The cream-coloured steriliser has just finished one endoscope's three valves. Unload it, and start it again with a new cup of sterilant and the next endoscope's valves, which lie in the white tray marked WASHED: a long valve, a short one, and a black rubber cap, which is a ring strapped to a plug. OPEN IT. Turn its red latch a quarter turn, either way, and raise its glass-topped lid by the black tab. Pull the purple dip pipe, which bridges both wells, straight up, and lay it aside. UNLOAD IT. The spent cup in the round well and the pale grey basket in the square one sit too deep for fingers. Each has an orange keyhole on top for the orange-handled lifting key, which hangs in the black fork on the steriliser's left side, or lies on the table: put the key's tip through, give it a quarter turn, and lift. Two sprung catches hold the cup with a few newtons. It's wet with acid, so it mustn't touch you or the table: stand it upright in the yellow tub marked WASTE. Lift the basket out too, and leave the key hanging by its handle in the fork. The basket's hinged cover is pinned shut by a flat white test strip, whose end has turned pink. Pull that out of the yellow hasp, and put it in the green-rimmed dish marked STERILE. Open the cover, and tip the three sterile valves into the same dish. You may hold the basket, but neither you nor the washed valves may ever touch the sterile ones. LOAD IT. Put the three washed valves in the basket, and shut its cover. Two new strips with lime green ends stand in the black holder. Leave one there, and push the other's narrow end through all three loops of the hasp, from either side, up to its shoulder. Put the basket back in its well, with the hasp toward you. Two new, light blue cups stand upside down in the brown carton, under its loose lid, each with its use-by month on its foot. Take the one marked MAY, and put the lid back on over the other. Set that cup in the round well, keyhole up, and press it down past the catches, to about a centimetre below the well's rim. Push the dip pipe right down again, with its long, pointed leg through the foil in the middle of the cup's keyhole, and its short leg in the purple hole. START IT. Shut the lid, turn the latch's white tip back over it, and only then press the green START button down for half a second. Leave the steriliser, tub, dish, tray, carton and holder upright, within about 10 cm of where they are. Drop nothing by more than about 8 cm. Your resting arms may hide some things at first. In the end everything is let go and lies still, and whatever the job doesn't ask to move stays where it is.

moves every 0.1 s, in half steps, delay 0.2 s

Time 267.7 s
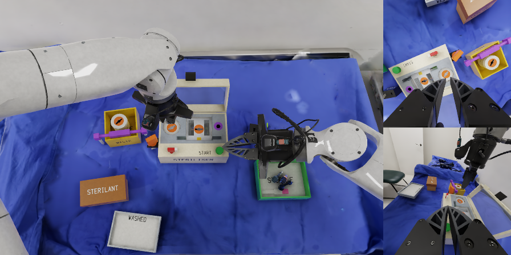C568 R523670305408539509500478598000e628615241 L484675324500600499409500542022e427574282

L490492497500534498500e491492493
L490492497498534498500e521450490
L484488500502536502505
L480486504504538504505
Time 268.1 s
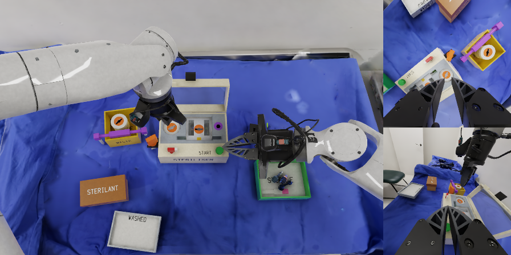C568 R522670305408539509500478598000e628615241 L483674323502600498423503564025e425573280

L484488498500538502505e513466489
L482490500500536502500e509474491
L484488500502536502500
L486490499502536502500
